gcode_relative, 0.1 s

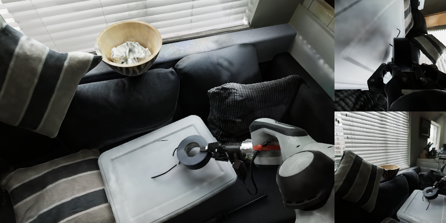R 439 -264 240, 43 78 -46, 27 37 89, 50. Camera 137 4 1179, 51 -16 -85, -31 -95 0

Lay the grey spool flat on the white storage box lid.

G91 G1 X0.3 Y0.0 Z0.8 A0.0 B-0.2 C0.1 S8.8
